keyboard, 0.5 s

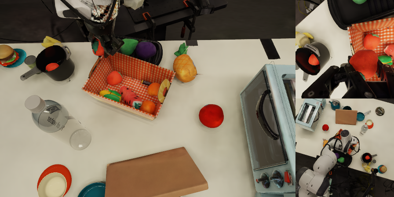R -149 446 392, -22 97 13, 82 26 -51, 42. Camera 631, -1 89 45, 100 2 0

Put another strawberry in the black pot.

> a61 r10 w12 k1 e4 l4 x40
